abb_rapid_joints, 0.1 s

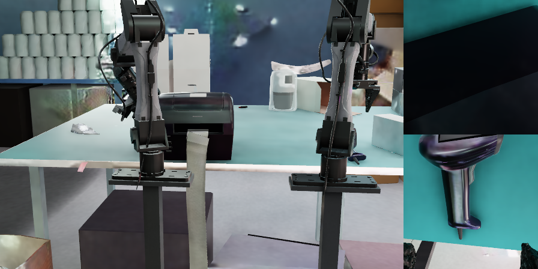R joints -20 104 94 -80 0 -27, 315 -341 151, -1 1 -100, 12 -99 -1, 72. L joints 27 93 63 -52 35 -61, 315 281 110, 36 -46 -82, 92 1 40, 94. Camera -1106 -31 369, 97 11 -21, 12 -99 -1
T_ROB_R: MoveAbsJ [-19.9,104.4,94.1,-80.2,-0.2,-27.3], vmax, fine, tool0;
T_ROB_R: g_MoveTo 71.8;
T_ROB_L: MoveAbsJ [27.1,92.6,63.2,-52.3,34.5,-60.9], vmax, fine, tool0;
T_ROB_L: g_MoveTo 94.0;

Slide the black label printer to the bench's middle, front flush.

T_ROB_R: g_MoveTo 72.1;
